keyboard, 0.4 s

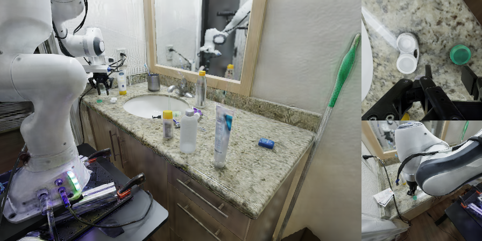R -449 349 1059, -1 100 2, -100 -1 -2, 45. Camera 398, 0 44 90, 100 -1 0

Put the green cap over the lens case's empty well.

> a10 f4 s3 x1
